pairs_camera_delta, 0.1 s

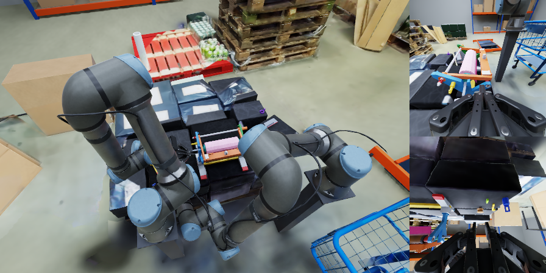R -144 276 1084, -30 -34 89, -94 28 -21, 25. L -67 102 1111, 85 15 51, 22 78 -59, 0. Camera 1146, -1 -61 -79

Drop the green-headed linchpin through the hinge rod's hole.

R: position x=-3 y=+2 z=+5 rotation rx=+0.2 ry=+0.0 rz=+0.0 | L: position x=+0 y=+0 z=+0
